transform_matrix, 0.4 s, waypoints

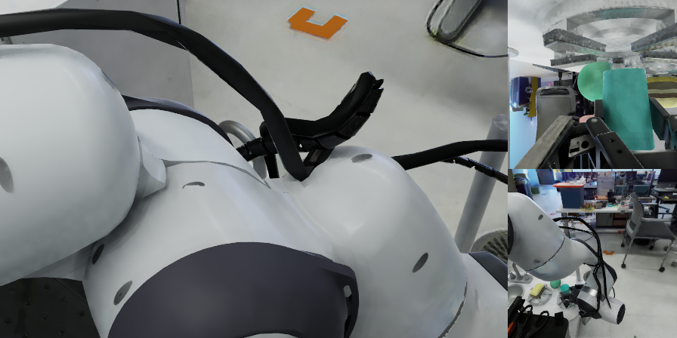R 568 -164 74, 45 80 -39, -87 49 -1, 44. Camera 135 -335 878, 50 44 -75, 66 -75 0
matrix: -0.185 -0.872 0.452 0.568 -0.346 0.489 0.801 -0.164 -0.920 -0.008 -0.392 0.074; gripper: 0.044

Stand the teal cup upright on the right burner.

matrix: -0.210 -0.859 0.466 0.572 -0.343 0.511 0.788 -0.169 -0.915 0.005 -0.403 0.072; gripper: 0.005
